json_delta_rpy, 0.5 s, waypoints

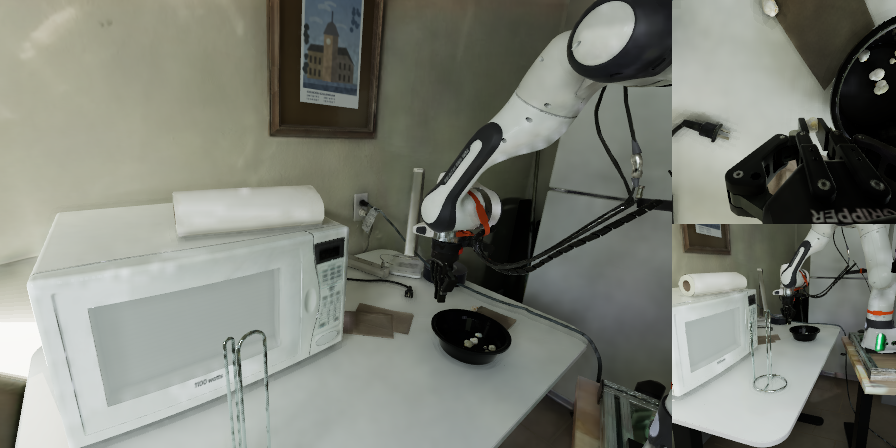R 455 -276 80, -2 1 -100, -68 73 2, 18. Camera 193 548 520, 59 -76 -29, -78 -62 4

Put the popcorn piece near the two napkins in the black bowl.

{"arm": {"position": {"x": -123.8, "y": 63.5, "z": -27.3}, "rotation": {"roll": -0.5, "pitch": -1.2, "yaw": 0.0}}}
